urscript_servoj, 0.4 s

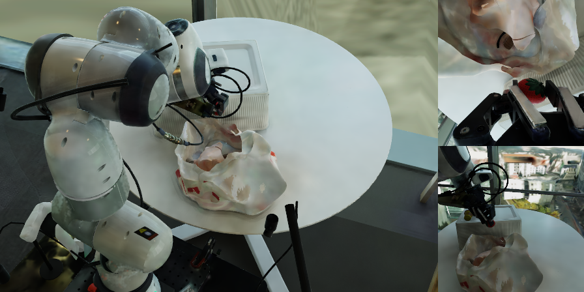R joints 0 -3 9 -145 -26 156 35, 512 73 210, 30 -14 -94, 9 99 -12, 42. Camera -307 -410 1200, 55 31 -77, 50 -87 1
servoj([0.0029, -0.0587, 0.1636, -2.5374, -0.4472, 2.7202, 0.6181])
rq_move(130)

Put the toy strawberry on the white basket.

servoj([0.0628, 0.0637, 0.1782, -2.3035, -0.1699, 2.5593, 0.1051])
rq_move(249)
